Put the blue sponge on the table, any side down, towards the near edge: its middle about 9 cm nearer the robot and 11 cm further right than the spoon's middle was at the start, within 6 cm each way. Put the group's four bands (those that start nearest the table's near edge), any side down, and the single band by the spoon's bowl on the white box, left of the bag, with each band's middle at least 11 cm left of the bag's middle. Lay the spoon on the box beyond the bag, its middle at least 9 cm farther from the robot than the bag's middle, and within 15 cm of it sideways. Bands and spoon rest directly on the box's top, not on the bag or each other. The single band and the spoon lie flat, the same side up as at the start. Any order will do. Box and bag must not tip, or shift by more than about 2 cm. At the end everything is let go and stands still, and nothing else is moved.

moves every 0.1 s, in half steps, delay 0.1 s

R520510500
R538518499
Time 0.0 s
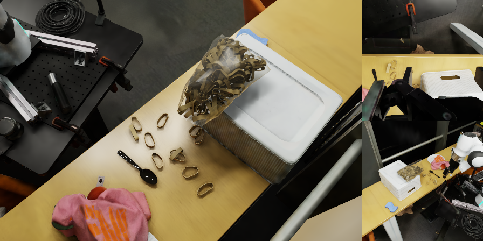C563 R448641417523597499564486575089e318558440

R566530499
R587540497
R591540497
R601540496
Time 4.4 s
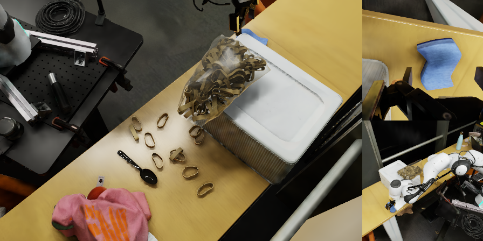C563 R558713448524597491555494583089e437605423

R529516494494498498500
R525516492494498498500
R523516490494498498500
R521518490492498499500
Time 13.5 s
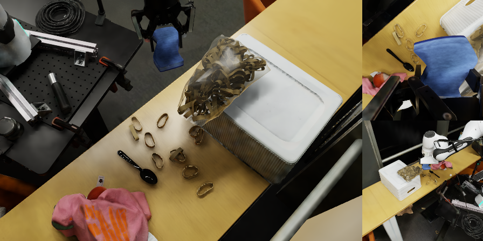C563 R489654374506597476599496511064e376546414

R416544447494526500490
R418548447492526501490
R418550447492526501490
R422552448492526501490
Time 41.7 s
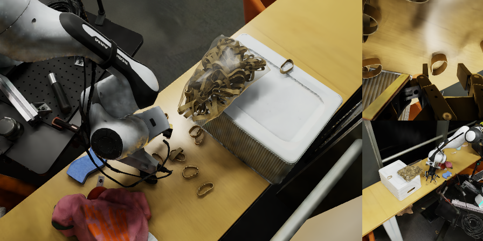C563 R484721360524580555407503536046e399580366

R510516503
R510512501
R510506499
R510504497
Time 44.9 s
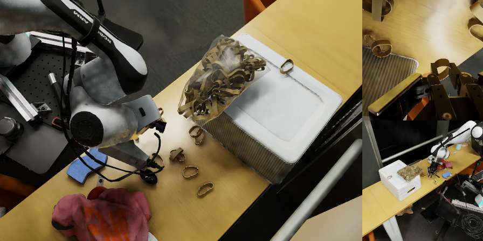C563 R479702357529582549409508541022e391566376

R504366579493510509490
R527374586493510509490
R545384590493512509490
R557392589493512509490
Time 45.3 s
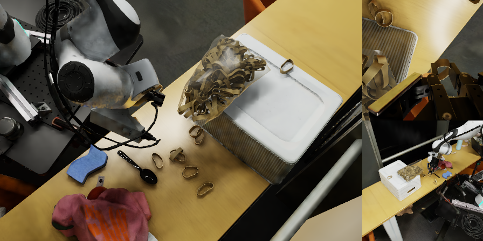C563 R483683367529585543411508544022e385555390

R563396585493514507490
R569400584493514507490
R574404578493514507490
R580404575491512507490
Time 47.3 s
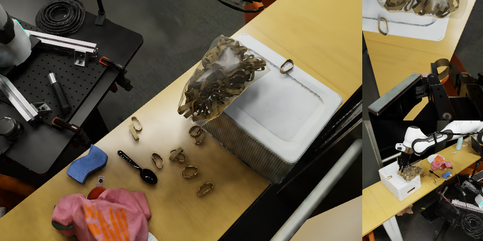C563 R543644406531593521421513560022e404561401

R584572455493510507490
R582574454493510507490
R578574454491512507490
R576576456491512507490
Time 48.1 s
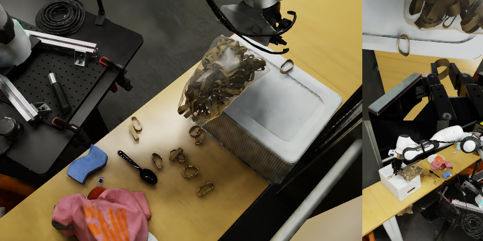C563 R559665396530594517425512565022e422581396

R550554476490508505490
R542550481492506505490
R535544485492506505490
R529538488492506505490
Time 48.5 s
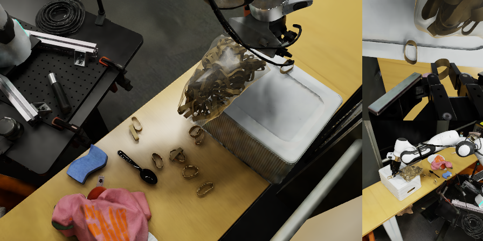C563 R564672394530594516425513565022e427588396

R525530490492506505490
R521524492492506505490
R519522493492504505490
R517524493492504505490
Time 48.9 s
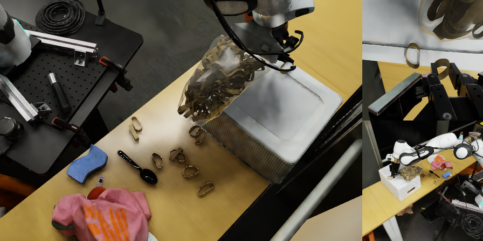C563 R566675394529594515426513566022e429592396

R517526493492504503490
R515524493492504503490
R515520493492504503490
R515514491492504503490
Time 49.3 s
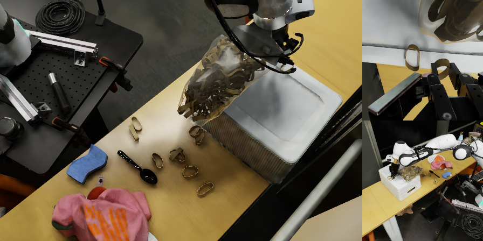C563 R566678394529594516425512566022e429594397

R513510491492504503490
R513508491492504503490
R511508493492504503490
R511510493492504503490
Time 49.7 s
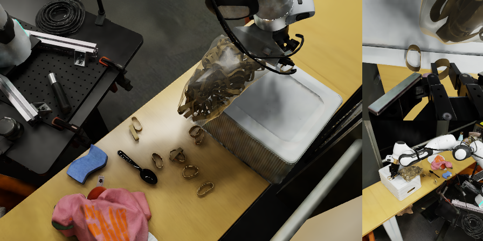C563 R567678393529595515426512566022e430595397

R510506495494504504514
R510500495496504502509
R508496495498504500509
R504494494
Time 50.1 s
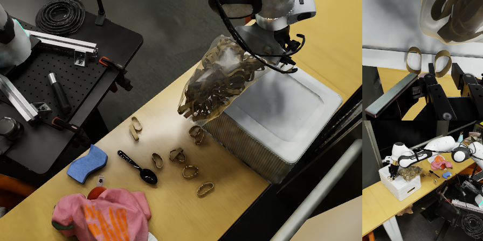C563 R568679393528595512426513566031e431597398

R500496494
R496498498
hold
R496500502
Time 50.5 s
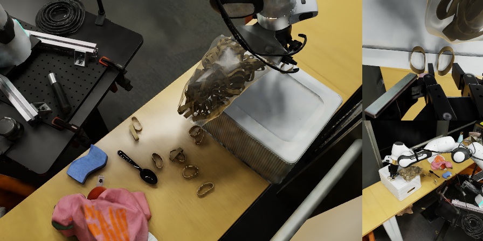C563 R568679393528595511427513567031e432597398

R496500502
R496500502
R496500502
R496500502
R496500502
R496500502
R496500502
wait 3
R498496500
R498496500
R500496502
R500496502
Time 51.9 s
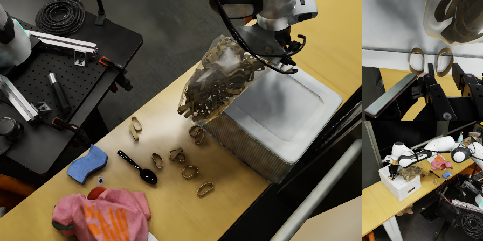C563 R568679393528595512427513567031e431597398

hold
hold
hold
hold
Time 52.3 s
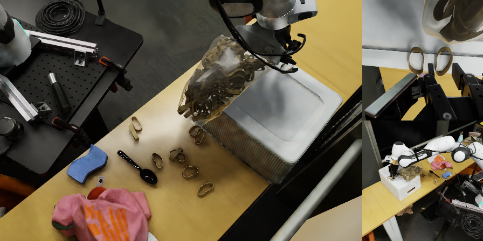C563 R568679393528595512427513567031e431596398

hold
R494478498
R488458495
R468424497502510502500
R450398500502520504500
R427382508505532506500
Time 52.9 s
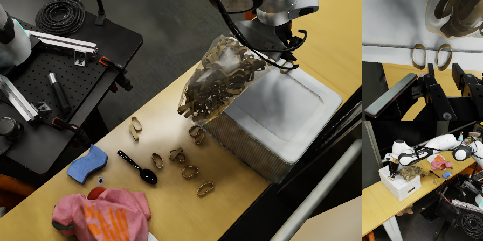C563 R567671392530595511430514570031e428590398

R410376517507538509500
R392382517507542509500
R380390516507546511500
R378418500505542510500
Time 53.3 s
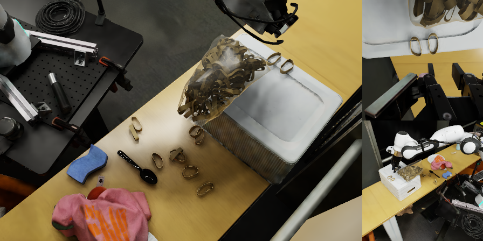C563 R557651394530595508445510583031e418574400

R377442486505540510500
R384460477505536510500
R388478467505534508505
R395488463505534506505
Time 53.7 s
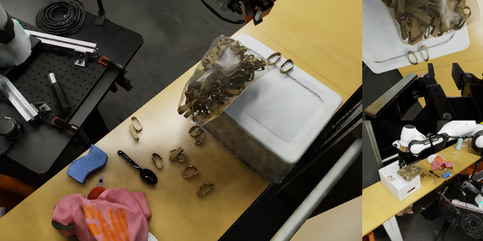C563 R541643392527596505461507592033e405561404

R399492462506534504500
R405498458506534502500
R407500456506532500500
R411502455506532500500
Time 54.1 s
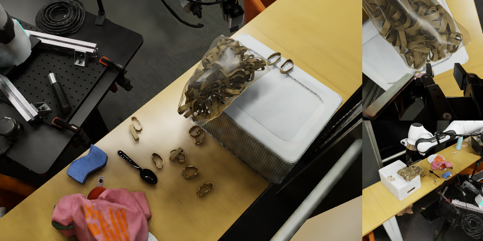C563 R527643385525597502477504597036e395554406

R415506453506532500500
R417508453506532500500
R421510454506532500500
R424512452506532500500
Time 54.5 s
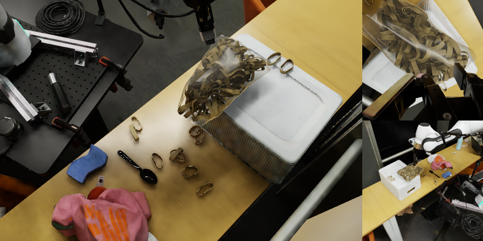C563 R513646377523597500493502600036e387550408

R426514452506532500500
R430514452504532500500
R432516450504532498505
R434516451506532498505
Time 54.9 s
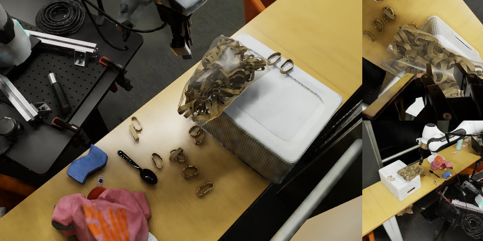C563 R501650369521598498509500600038e381548410

R436518451506532498500
R438520449506532500500
R440524447506532500500
R444526447506532498500
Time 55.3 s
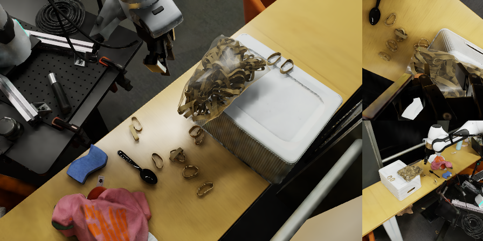C563 R489654361519598497525498597042e377547410

R448530446506532498500
R450536446504532498500
R454538446504532500500
R460546447504532500500
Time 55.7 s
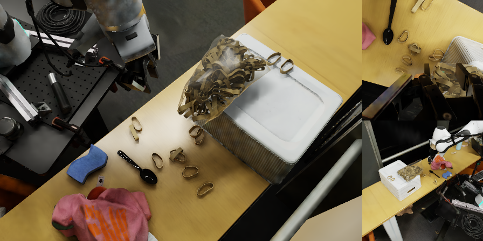C563 R479661353517598496541497591042e375546409

R466552445504532500500
R475558442504532500500
R489570443504532500500
R503580444504532502500
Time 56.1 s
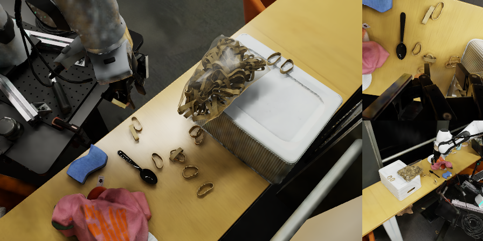C563 R471669346516599495556495583042e376547407

R512586447504530502500
R526592450504530504500
R538596453504530504500
R548594452504530504500
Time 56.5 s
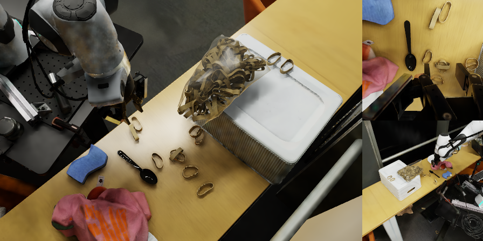C563 R470682342514599496568494573042e383550401

R558596453504530504500
R562598453502530504500
R562596455502528504500
R562598459502528504500
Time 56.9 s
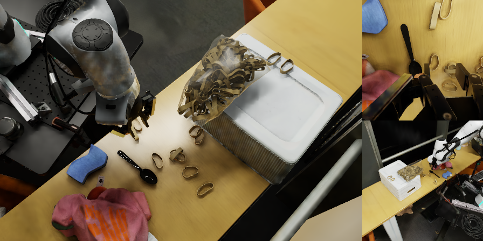C563 R473695338512599496579493560041e392556394

R559592461500526504500
R555582462500522504500
R551572466500520504500
R545560467500516504500
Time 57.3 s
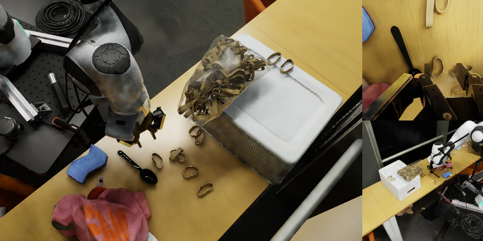C563 R477706336510599497587493550041e400563388

R540550471498512502500
R538542473498510502500
R536534477498508502500
R534530479498506502500
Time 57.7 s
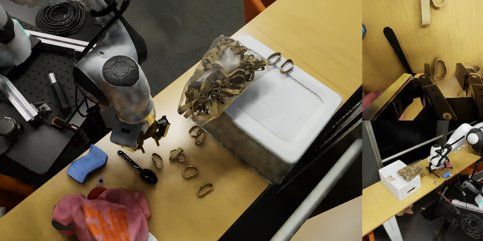C563 R478712335508600497589494544041e404567386

R532528480
R530530480498504500500
R530530482498506500500
R530526482
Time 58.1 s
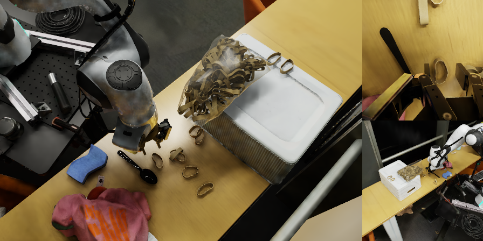C563 R479714334508600497590494542041e406569385

R530520482
R530516482
R527512484
R527512484
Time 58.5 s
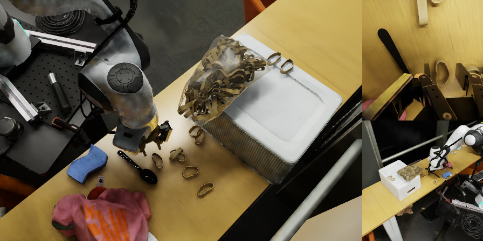C563 R479716334508600497591494541041e407570385

R525510488
R519508491
R510504495
R502500496
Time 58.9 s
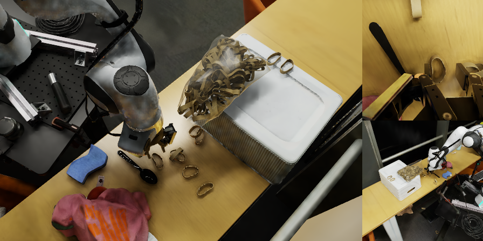C563 R482718332508600496591494541041e409572385

R498496498
R496494500
R496496504
R496496506
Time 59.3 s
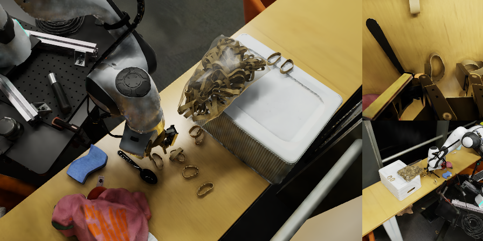C563 R483718332508600495591494541041e410573385

R496496506
R496496504
R498496504
R498494502
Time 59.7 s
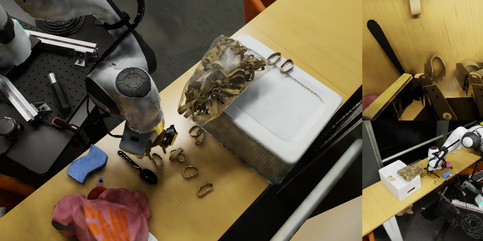C563 R482718332508600496591494541041e410573385

R498494502
R500504496500494500500
R503512490500492500500
R503516488500490500500
R505522486500490500500
R505528486500492500500
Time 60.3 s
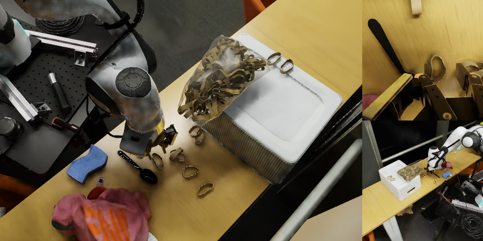C563 R482718332508600496590495543041e410573384

R505534486500492500500
R507534487500492500500
R507534489500492500500
R505534490500494498500
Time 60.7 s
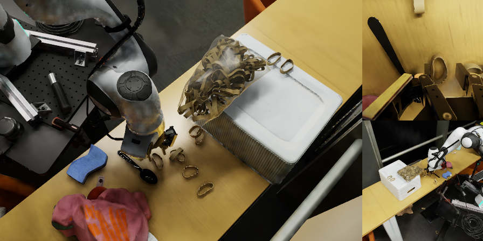C563 R482720331507600496590495544041e411574384

R505530492
R505526490
R509520489
R511516489498496496500
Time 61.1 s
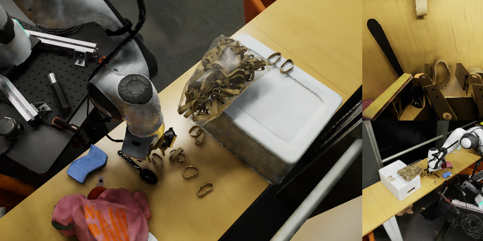C563 R481722332506600497590496544041e411576383

R511514489498496496500
R511514491498496496500
R509514491
R505512492498496498460
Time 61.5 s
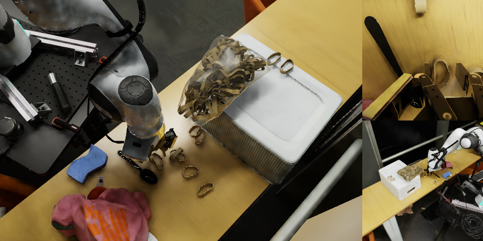C563 R482723331507600497589495545041e412577382

R502508494498498500460
R502502498498498500462
R502498500498500500472
R502496500498500500475
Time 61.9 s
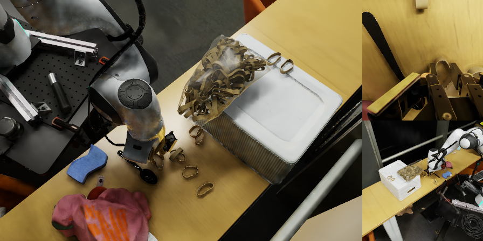C563 R483724330508600497589494546025e412578381

R500498500500500500475
R498498502500500502475
hold
hold
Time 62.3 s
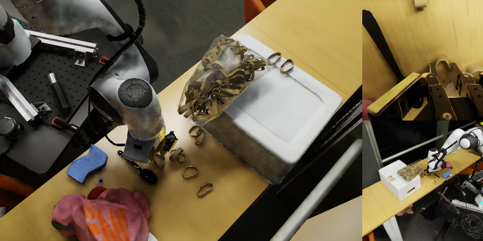C563 R483724330508600496588494547025e412578381

hold
hold
hold
hold
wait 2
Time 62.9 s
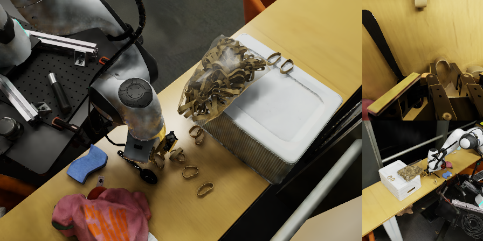C563 R483724330508600496588494546025e412578381

hold
hold
hold
hold
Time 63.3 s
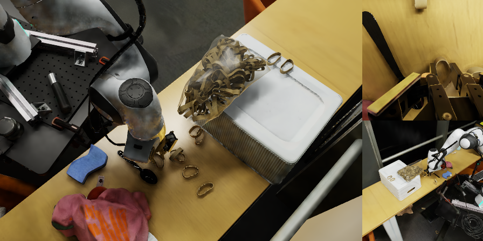C563 R483724330508600497589495546025e412578381

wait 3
R498476500
R496454500
R491418507500490498490
R485388513498480498490
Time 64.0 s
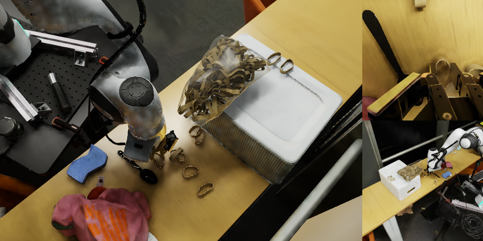C563 R484720330508600496588495546025e410575383

R472368524498468498490
R461356535498458498490
R454354542498452498490
R450356546496448498490
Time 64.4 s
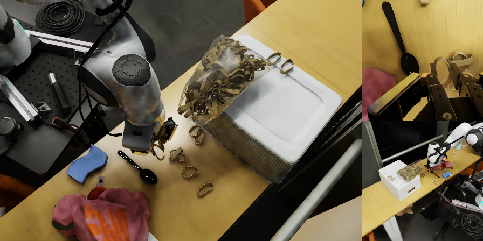C563 R483700331509600495580496560025e401564388

R446358546496448498490
R446362546496446498490
R450364546496446498490
R456366549496446498490
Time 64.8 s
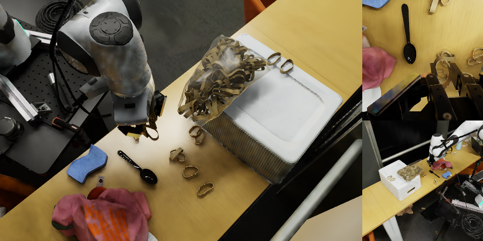C563 R478679336510599495562497578025e388553397

R471370558496448498490
R488376569496448496490
R514390581498448496490
R535404591498446496490
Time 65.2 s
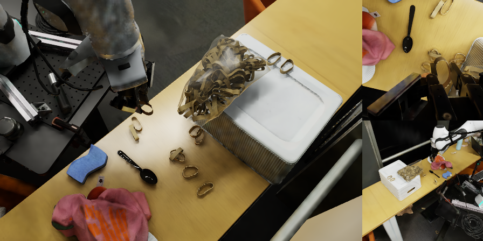C563 R477658344511599495541500591025e378547406

R551430588500450496490
R565450584500454496490
R568466572502460496490
R575480566502462496490
